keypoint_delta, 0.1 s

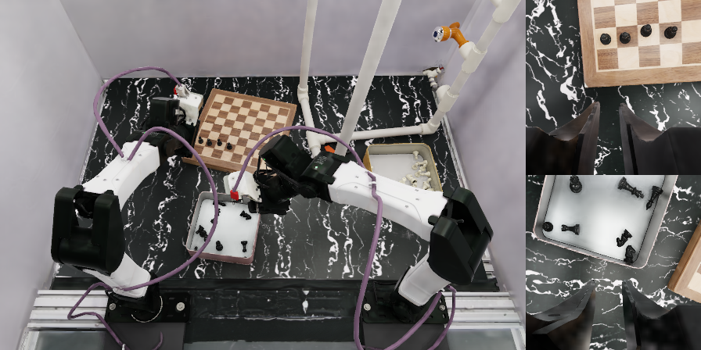R -11 811 392, -64 77 3, -17 -18 97, 25. L -206 839 588, 18 71 68, 94 8 -33, 19. Camera 969, -1 86 51, 100 1 0

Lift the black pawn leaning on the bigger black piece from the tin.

R467516518514503467487496466 L483483457478506502484510489
